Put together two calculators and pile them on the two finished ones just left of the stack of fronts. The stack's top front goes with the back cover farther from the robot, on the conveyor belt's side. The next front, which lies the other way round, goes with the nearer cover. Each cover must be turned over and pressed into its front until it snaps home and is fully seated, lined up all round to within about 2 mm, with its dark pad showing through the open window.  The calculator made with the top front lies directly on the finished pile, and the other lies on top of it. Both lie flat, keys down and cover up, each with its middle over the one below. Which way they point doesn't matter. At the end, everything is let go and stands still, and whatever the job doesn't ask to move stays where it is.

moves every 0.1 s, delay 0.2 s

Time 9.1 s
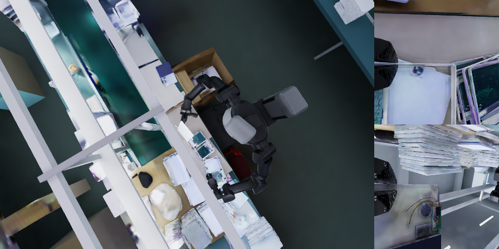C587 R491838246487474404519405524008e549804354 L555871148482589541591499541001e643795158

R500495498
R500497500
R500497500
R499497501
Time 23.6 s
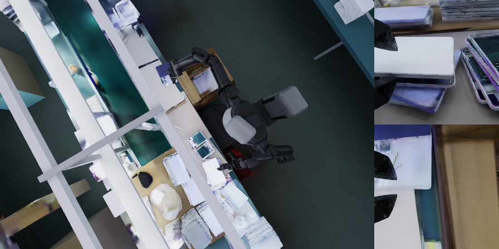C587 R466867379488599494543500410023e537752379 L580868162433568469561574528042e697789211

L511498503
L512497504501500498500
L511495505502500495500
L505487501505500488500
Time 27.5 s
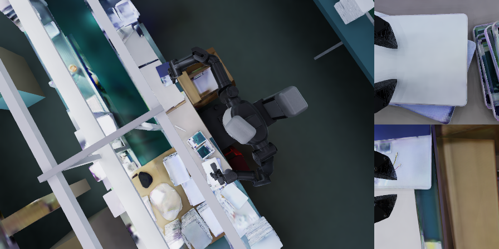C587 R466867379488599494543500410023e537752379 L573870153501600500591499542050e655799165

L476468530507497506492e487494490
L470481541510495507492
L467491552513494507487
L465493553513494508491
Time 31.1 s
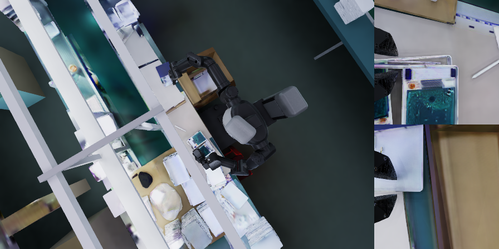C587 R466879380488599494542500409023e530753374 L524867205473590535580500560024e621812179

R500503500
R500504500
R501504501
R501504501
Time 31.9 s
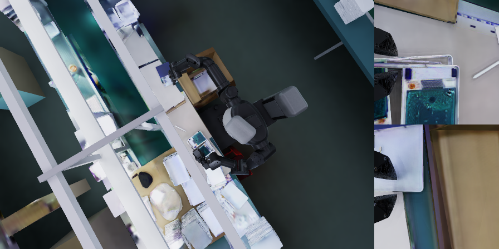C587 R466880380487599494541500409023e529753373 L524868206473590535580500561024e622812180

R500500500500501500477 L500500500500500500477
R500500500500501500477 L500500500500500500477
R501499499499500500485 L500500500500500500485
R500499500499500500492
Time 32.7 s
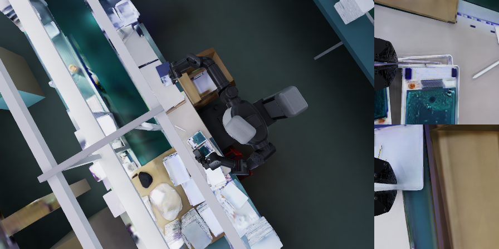C587 R466879380488599494541500409008e529753373 L524868206473590535580500561001e622812180

hold
hold
R499487499 L500494500
R499475499 L500488500
R496464490496501501492 L502484494
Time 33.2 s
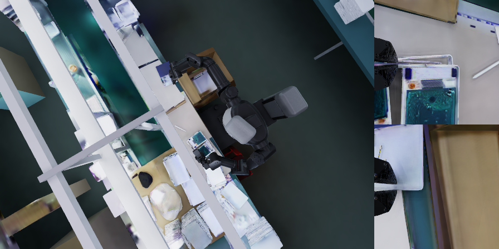C587 R467879380488599495541500409008e531753374 L524868206474590535579500561001e622812180

R497458481493501501492 L505484489500501500499
R500456465487504501492 L510490477499502500499
R505456451482505501492 L513495469499503501499
R507456447481505501492 L518500463500503500499
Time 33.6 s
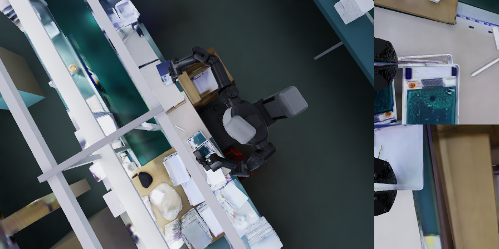C587 R469865376490599489539494408008e539753380 L526863203474590536580499560001e623811177

R508456448481506500492 L520501460500503500499
R508456448481506500492 L521501458499502500499
R508456449481506500492 L521501458499502500499
R510457449480506500492 L521501458499503499499
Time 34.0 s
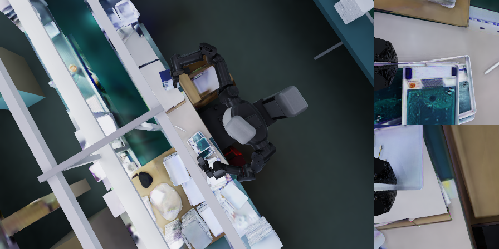C587 R475845352489591460529465411008e549756384 L534862187476590537584500555001e633806169

R510458448479506500492 L521502457499503499499
R512462448478507499492e520503505 L521501458500503500499
R512465447476508499492e523502505 L521501458500502500499
R517472447475508498492 L521502457499502499499
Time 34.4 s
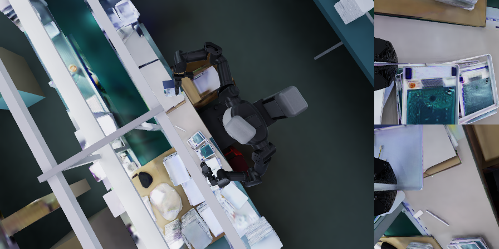C587 R479830332486577438522441422008e556759385 L541862174478589539587500550001e639802164

R519475445473508497492 L521502458499503499499
R520479442470509496493 L521501460
R519480439468509496493 L520501461499502499499
R521484437466509496493 L518501466500503499499
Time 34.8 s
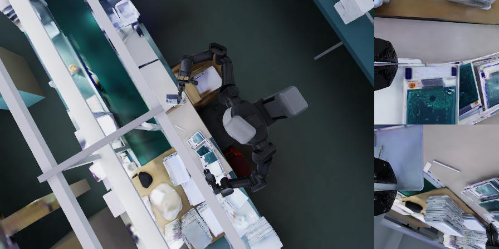C587 R484816309478548415512415449008e567764386 L550863158479590539589500546001e644796160

R521484436464510497493 L515501470
R522485435463510496493e536561467 L510504477499501500499
R521484433463509496493e534566454 L508508483
R519482434463510497493 L504510491
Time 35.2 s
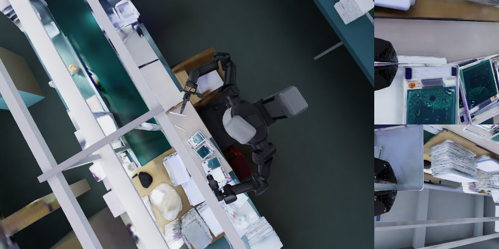C587 R491809284465504407503400495008e581781380 L556864146481590540591500542001e646793157

R519482435463510497492 L502510497
R517484445468508497492 L500508500e498498498
R513486453473506497492 L500507500e498497497
R508491468481504498492e497517473 L501506499
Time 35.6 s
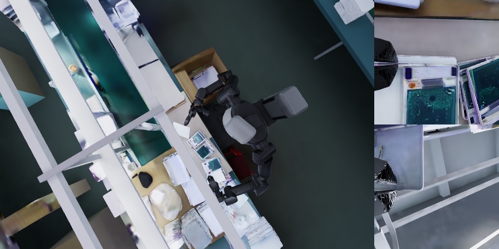C587 R499803259451461422502410544008e594804358 L558867143481590540591500542001e645793157

R506494477487503499492e490509490 L501505500
R505498488495500500492 L500503499
R504499493 L500502499
L501502500
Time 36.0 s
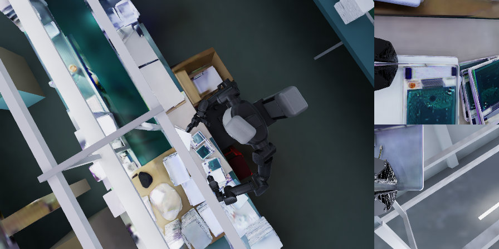C587 R501800248445445437504423564008e595812346 L558869143481590540591500542001e645792156

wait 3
L500501500500500500514
L500501500500500500510
L501501500500500499517
L501500500500500500511
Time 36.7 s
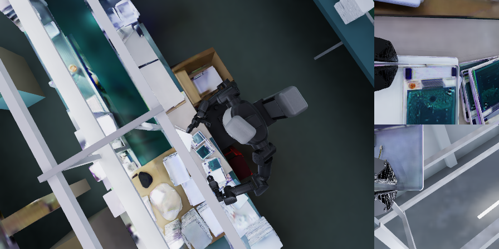C587 R502800247445444437504424565008e595812346 L558869143481590540591500542006e645792156

L500488500500500500511
L500477500500500500506
L493467512500497507508
L489464527501495513506
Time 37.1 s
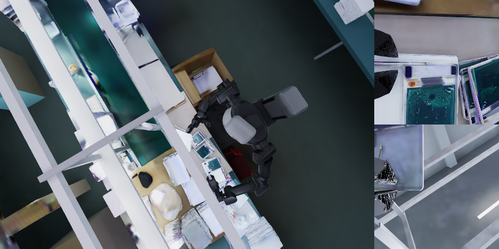C587 R502800247445445437503424565008e594812346 L558867143482590540591500542021e647792156

L488469544502494519507
L485474553502491523505
L487477559503491523506
L487476560503491524500
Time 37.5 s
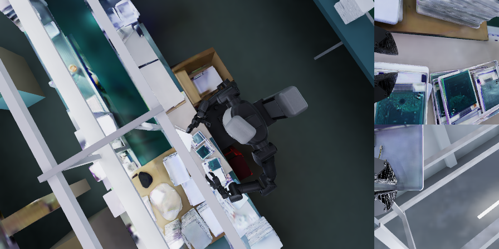C587 R502800247445445437503424565008e594812346 L551854155458582538584519551028e660789159

L486476560503490524506
L486476560503490524500
L485474561504491524506
L485476561505491524500e518521559
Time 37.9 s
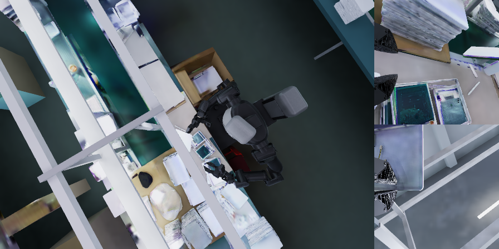C587 R502800247445445437503424565008e594812346 L544844178426560530563546563035e676794174

L484476562505491524505e511520559
L484477562505491524500
L487480554504493520505
L489487546504494516500
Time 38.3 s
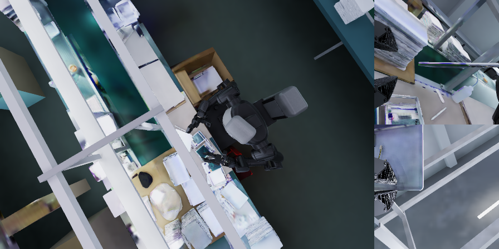C587 R502800247445445437503424565008e594812346 L536833200406528519533562571040e682802196

L492490532503495512500
L494494524503497508500
L497497511501499504500
L499500504
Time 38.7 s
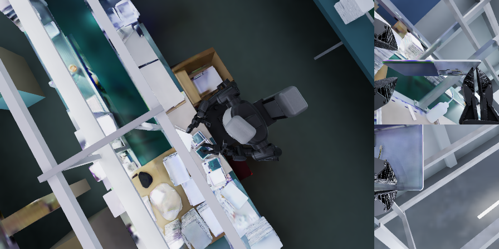C587 R502800247445445437503424565008e594812346 L532826216401505511512565575044e681806209

hold
hold
L490499500500503497500
L481498500500507494500
L470491498499509493493
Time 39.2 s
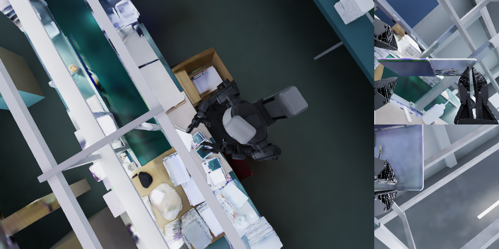C587 R502800247445445437503424565008e594812346 L531827218401505512512564576044e679808210

L465490498498511491493
L466489499499510493490
L470489500499508495493
L475496502499506496490
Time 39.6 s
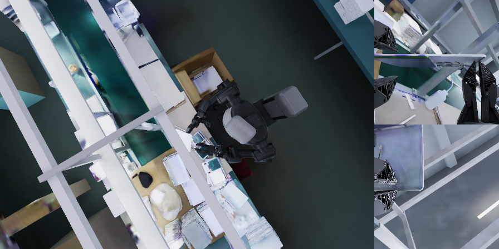C587 R502800247445445437503424565008e594812346 L518826218406519527533561572037e667814204

L478499504500504497492
L482503506500503497490
L485502506500503498493
L492501503500502499484
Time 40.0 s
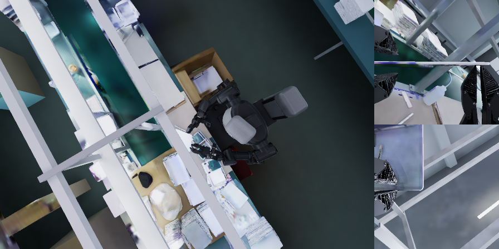C587 R502800247445445437503424565008e594812346 L510826219409524533541560569028e656818201

L497500501500501500487
L499500501500500500480
L499500500500500500486
L499499499500500500491
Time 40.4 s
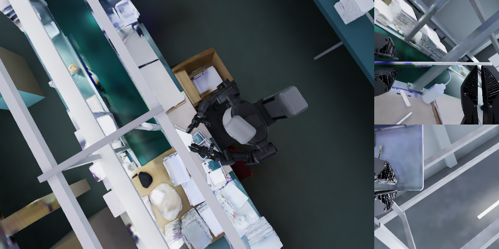C587 R502800247445444437503424565008e594812346 L507826221410525535543559568012e652819200

L499499499500500500491
L499499499500500500491
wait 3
R501501500500500500514
R501501500500500500506
R500501501500500499514e491497511
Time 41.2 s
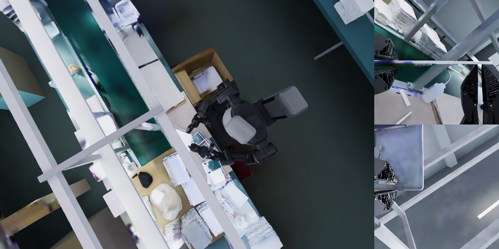C587 R502800247445444437504424565009e594812346 L507826221410526536544559568010e652819200

R499501502500501499509e488496514
R508506506500500500507
R513512513
R510520528500500499509 L510502493497498500491
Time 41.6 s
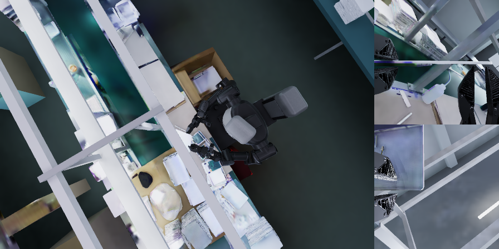C587 R503800248445444437503424565022e592811349 L507826220410525535543559568010e652819200

R507522540501501500508e495483529 L519504485494496500491
R496521551502502500523 L533507473489494500491
R489517555501501499519 L543509464485492500491
R485513551502501500525 L549510460483492499491
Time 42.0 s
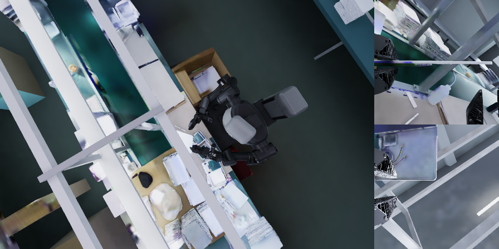C587 R507806260446443438503425566032e593806356 L512827216408527530540564566010e658816199

R486512544502501500516 L551510460483492499491
R490508532501501500515 L551510459483491500491
R492506522501501500508 L552512459484491499491
R495503511501501500505 L552514460484492498491
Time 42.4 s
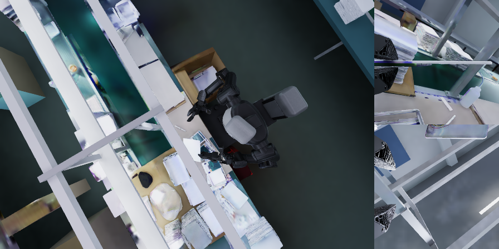C587 R503811278445444438502425566058e588800365 L531831199406532510532578553010e678805196

R495501504 L552513459484492499491
R497500501 L551515459485492499491
R497499501 L552518459485492498491
R497499501 L552519458485492498491
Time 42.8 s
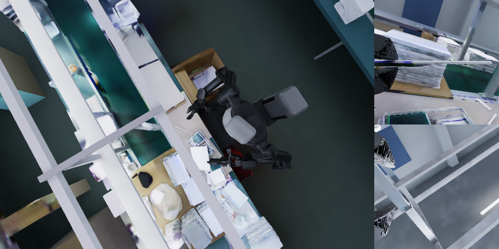C587 R502813282445445437502424565064e587799367 L551834181405531490526589537010e695789198

R497499501 L552519458486492498491
R498500501 L551521458487492498491
L550521459487492498491
L545519464488493498491
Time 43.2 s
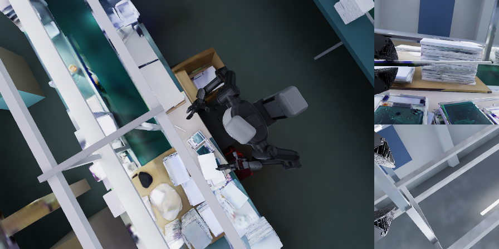C587 R502812282445445438503424565065e587798367 L572841164408528473523595520010e702778202

L539517469490495499491
L527519478493496499491
L518523485496497499491
L507521494
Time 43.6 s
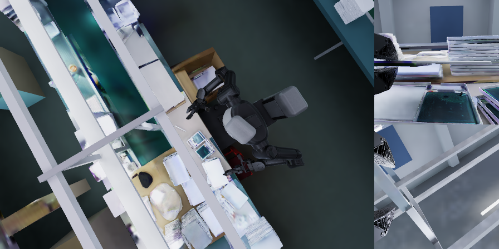C587 R501812283445445438503424565065e586798367 L589848151411523461523597507010e704775205

L502520499
L499511502
L499504501
hold
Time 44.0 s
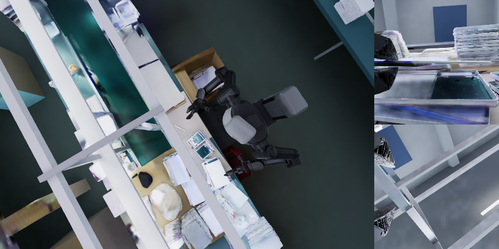C587 R501813283445445438503424565065e586798368 L592855148412523458523597505010e702779205

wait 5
L501501501
L501503503499500500491
L501503502
L501503502
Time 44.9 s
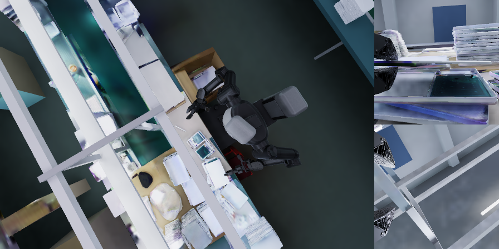C587 R501813283445445438503424565065e586798368 L592856148412523459523597505010e702780205

L501503502499500501491
L501503501
L501504500
L500504500
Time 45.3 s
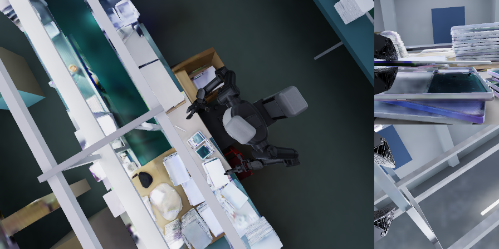C587 R501813283445445438503424565065e586798368 L592857150411522459522597503010e701781205

L500504500
L501505500
L500505500
L500505500
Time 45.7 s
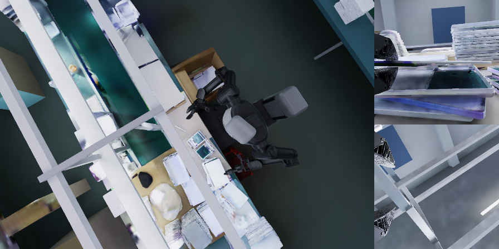C587 R501813283445445438503424565065e586798368 L592859149411521459522597503010e701782205

L500503500
L501503500
L500503500
L500503500
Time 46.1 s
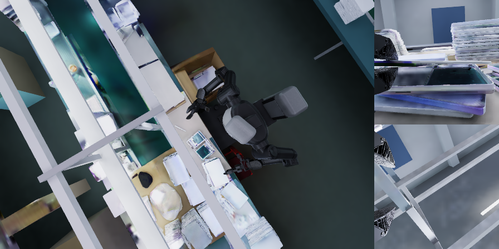C587 R501813283445445438503424565065e586798368 L592860149411521459522597503010e700783205

L500503500
L501504500
L501504500
L501504500
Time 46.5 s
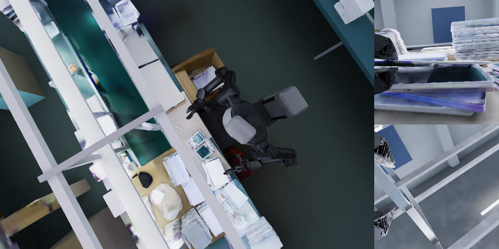C587 R501813283445445438503424565065e586798368 L592861149411521459522598503010e700784205

L501504500
L500500500
hold
hold
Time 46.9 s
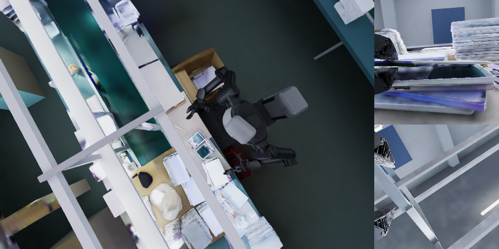C587 R501813283445445438503424565065e586798368 L592862149411521459521598503010e699784205

hold
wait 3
L500497500
L500494501501499501491
L498495504
